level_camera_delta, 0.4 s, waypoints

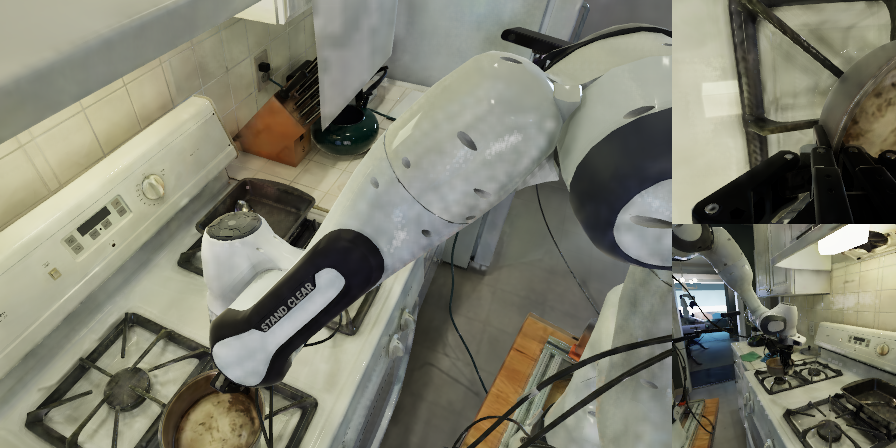R -155 714 324, -8 98 -15, -47 -17 -86, 5. Camera 777, 0 71 71, 100 0 0

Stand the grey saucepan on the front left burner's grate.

R502510499500500500499
